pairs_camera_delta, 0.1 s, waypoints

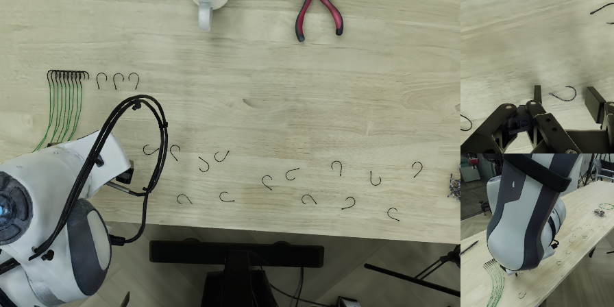R -220 3 751, 2 -15 99, -96 -29 -3, 52. Camera 751, -2 15 -99

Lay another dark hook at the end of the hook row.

position x=+0 y=+1 z=+0 rotation rx=-0.1 ry=+0.0 rz=-0.5 grip=-50
